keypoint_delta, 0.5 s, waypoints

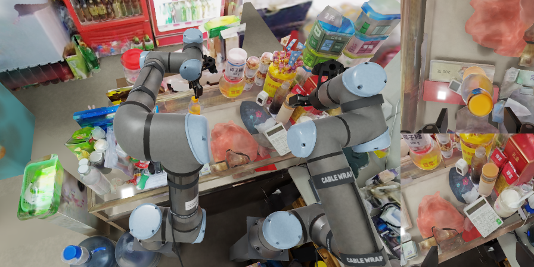R 374 634 504, 4 89 46, 100 0 -9, 88. L -22 851 757, 0 100 0, 41 0 -91, 67. Camera 1097, 1 85 52, 100 -1 0

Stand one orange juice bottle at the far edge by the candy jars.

L497506488502498494497500502
